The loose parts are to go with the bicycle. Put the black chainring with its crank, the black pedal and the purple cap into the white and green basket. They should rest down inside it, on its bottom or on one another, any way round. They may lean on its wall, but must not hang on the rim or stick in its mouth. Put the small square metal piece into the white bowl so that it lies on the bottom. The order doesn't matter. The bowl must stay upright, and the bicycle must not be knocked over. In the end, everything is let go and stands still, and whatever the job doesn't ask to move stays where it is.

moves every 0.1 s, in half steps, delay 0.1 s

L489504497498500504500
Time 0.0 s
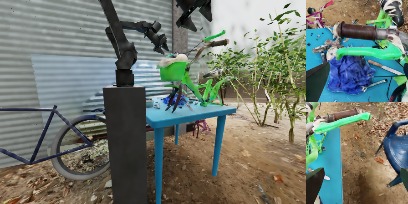C511 R559437380572566522529500404086 L530439480572566521529499404087

L478508491498502510500
L472508488498502513500
L472506490498500513500
L474506489497502511500
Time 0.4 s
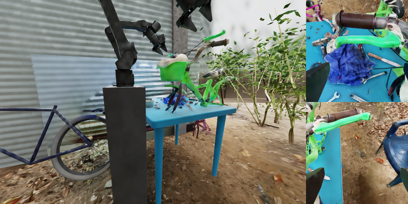C511 R559437380572566522529500404086 L526440479568571519528499404087

L481504491497502508500
L481504491497502508500
L476504492498502510500
L472508490498500513500
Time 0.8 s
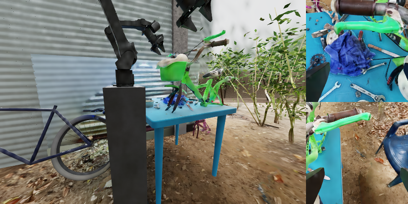C511 R559437380572566522529500404086 L521442477563576517528499404087

L472508488498502513500
L472506488497502511500
L475506491498502510500
L475506491498500510500
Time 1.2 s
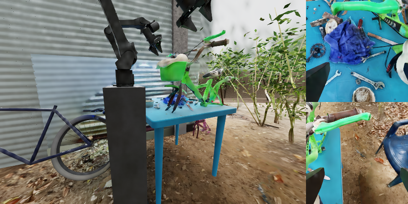C511 R559437380572566522529500404086 L515443475555582515527500404087

L474506489497500511500
L474506489497502511500
L475506491498502510500
L478504491498502510500
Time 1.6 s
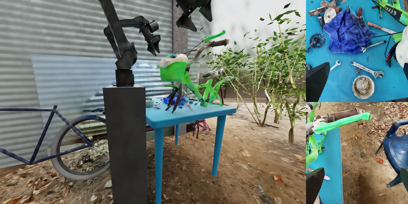C511 R559437380572566522529500404086 L510444473550586513526500403087

L479504492498502510500
L482504492498500507500
L487504495
L487504495498500504500
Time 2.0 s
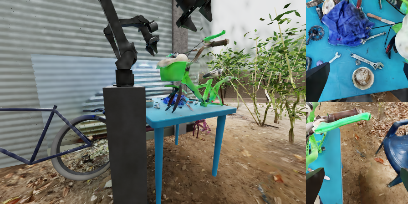C511 R559437380572566522529500404086 L507445471545589512525500403087

L487504495498500507500
L487502495
L489500497498502504500
L490502495
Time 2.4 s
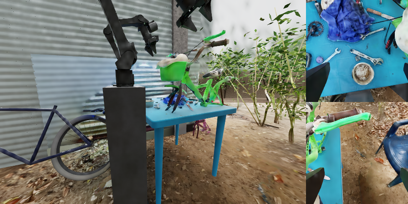C511 R559437380572566522529500404086 L504446470542590511525500403087

L490500495500500503500
L490502495500500503500
L492502497498500504500
L492502497
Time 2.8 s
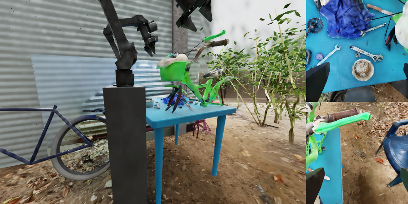C511 R559437380572566522529500404086 L502446470539591510524501403087

L492502497498500504500
L492502497
L490502495498502504500
L490500495
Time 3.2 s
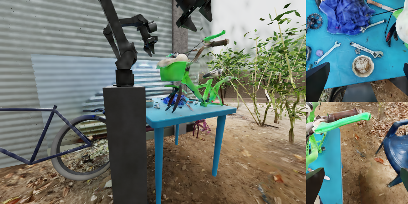C511 R559437380572566522529500404086 L501447469537592510524501403087

L492500497500500503500
L494500497
L496500498
hold
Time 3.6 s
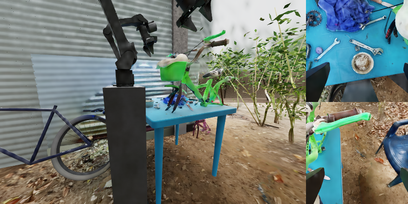C511 R559437380572566522529500404086 L499447468535593509524501403087

hold
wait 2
L503510506500500506500
L507520510501502510500
L507526513501500510500
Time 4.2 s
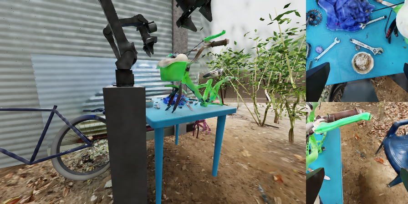C511 R559437380572566522529500404086 L499448469533594509524501403087

L505528512503502509500
L507526513503500509500
L507526513501500510500
L504526510500500508490
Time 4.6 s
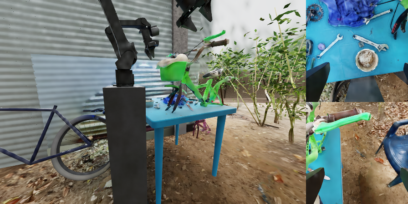C511 R559438380572566522529500404086 L501453471527596510523504403087

L502528511500500508490
L502528511500500508500
L502530511500500508500
L502530511501500510500
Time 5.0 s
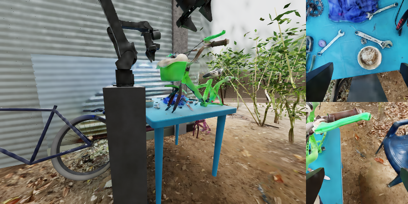C511 R559438380572566522529500404086 L501459473522597510523505403077

L504530510501500510500
L504528510500500508500
L503520509
L500522508500500506490
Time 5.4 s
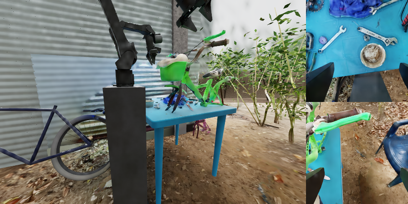C511 R559438380572566522529500404086 L502464476516598510523506403076

L498526507500500506490
L498530507500498508500
L500530508500498506500
L500530508500498506500
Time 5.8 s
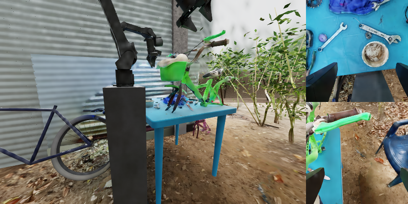C511 R559438380572566522529500404086 L501469477512599510523507403067

L500530508498498507500
L500530508500498508500
L500522506
L498522504498498504490
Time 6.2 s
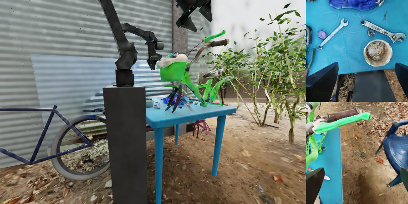C511 R559438380572566522529500404086 L501475479508599510525508403066

L498524504498498504490
L497530506500498506500
L497530506500498506500
L497530506498496504500
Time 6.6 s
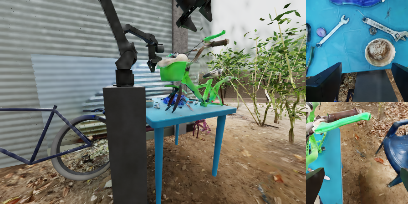C511 R559438380572566522529500404086 L501480479505599509525508404057

L498530504498496504500
L498530504498496504500
L498522504
L500522500498498504490
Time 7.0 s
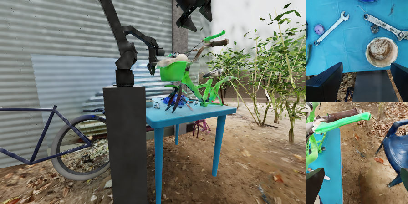C511 R559438380572566522529500404086 L500485480502600509527508404056

L501526501498498507490
L501532501498500507500
L503530500497500506500
L500530500497498506500
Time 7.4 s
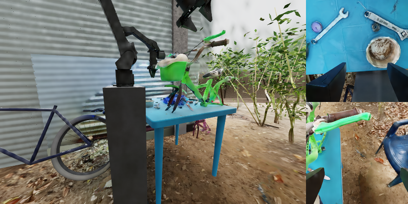C511 R559438380572566522529500404086 L501491481497600507528508404046

L501530499497498506500
L501532499497498506500
L503522500
L504520499497502506500
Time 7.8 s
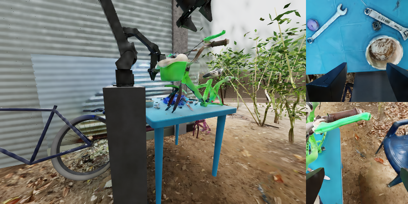C511 R559438380572566522529500404086 L501496481494600506529507405046

L507524496497502506500
L510528493496502507500
L512528495496502507500
L512528495497504506500
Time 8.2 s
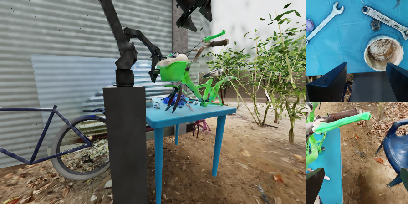C511 R559438380572566522529500404086 L502501480489599503527506404046

L512528495497504506500
L512526495497504506500
L509520497
L507520496497502506500
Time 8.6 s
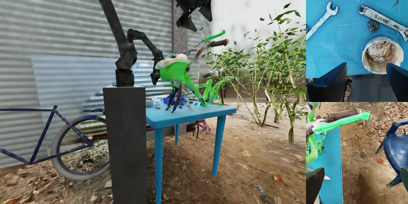C511 R559438380572566522529500404086 L504506479486599502525506403046

L510524493497502506500
L512528492497504506500
L510528493496504504500
L512526492496504504500
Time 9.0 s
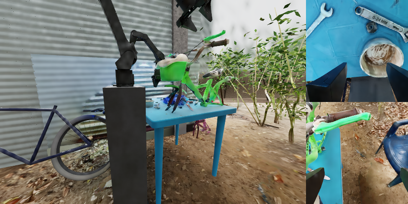C511 R559438380572566522529500404086 L506511478483599501523505403046

L512526492497504506500
L513526493497504506500
L507520496
L504522496499502501500
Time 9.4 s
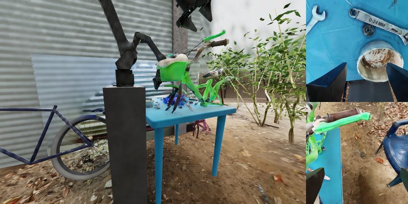C511 R559438380572566522529500404086 L508516477479598499521503402046

L506526495499504501500
L504530493497504503500
L504528496497502503500
L504526496497502503500
